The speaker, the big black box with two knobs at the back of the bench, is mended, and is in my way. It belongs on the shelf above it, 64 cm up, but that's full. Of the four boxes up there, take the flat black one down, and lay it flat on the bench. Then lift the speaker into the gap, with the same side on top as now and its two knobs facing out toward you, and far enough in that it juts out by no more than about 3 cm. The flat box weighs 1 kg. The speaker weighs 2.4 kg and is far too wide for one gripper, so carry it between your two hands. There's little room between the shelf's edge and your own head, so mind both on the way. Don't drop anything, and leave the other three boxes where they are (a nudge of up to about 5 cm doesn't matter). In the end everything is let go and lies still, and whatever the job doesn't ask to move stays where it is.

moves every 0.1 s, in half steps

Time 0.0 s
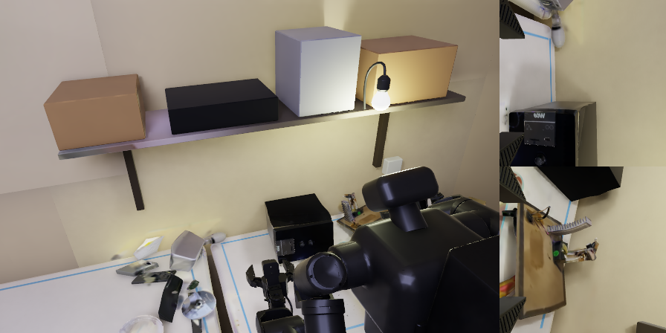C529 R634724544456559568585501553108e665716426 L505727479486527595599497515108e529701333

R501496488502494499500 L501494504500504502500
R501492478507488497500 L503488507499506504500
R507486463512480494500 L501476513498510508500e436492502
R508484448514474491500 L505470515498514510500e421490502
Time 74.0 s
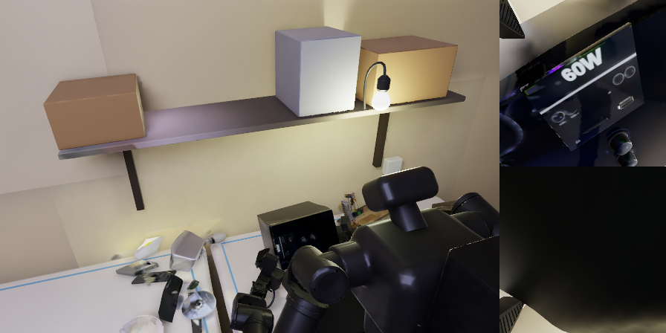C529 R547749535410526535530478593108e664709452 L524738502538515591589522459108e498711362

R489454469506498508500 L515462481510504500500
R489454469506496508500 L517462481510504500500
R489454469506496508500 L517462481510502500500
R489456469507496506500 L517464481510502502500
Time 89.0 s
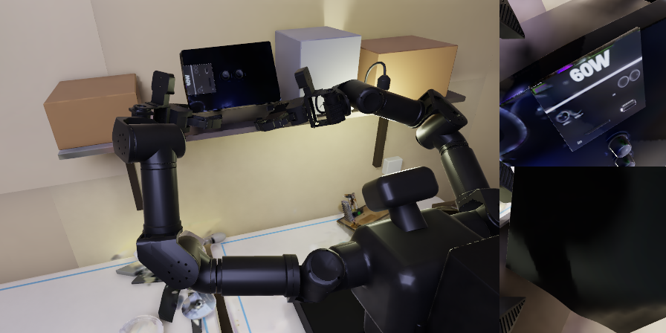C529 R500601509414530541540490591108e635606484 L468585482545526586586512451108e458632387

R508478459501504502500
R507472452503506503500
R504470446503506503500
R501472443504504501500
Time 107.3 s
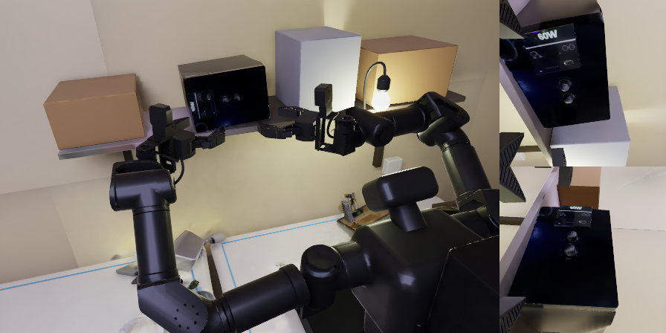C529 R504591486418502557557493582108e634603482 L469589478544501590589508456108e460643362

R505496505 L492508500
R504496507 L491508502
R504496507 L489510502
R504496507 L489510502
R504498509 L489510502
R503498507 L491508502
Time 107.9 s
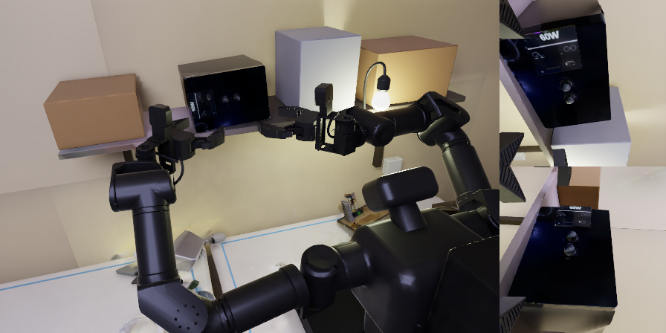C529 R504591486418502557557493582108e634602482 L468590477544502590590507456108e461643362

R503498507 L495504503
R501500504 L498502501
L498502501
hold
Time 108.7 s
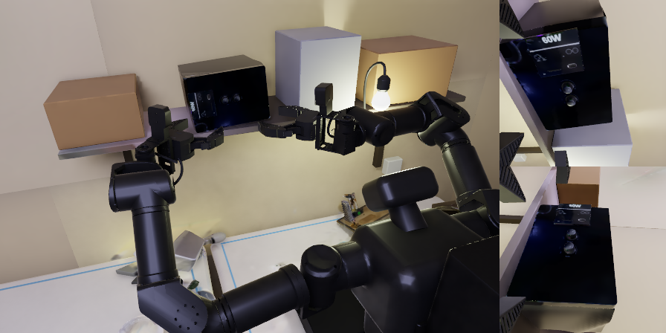C529 R505591487418502558557493582108e634602482 L468590478543502590590507457108e461643362

hold
hold
hold
hold
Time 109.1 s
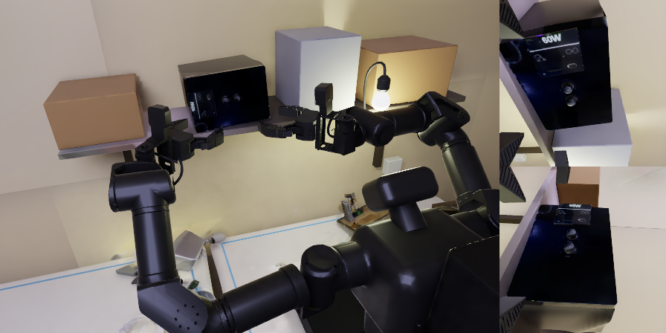C529 R505591487418502558557493582108e634602482 L468590478543502590590507457108e461643362

hold
hold
hold
hold
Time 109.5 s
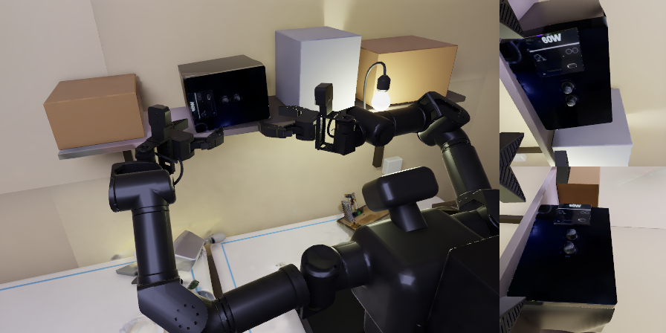C529 R505591487418502558557493582108e634602482 L468590478543502590590507457108e461643362

done
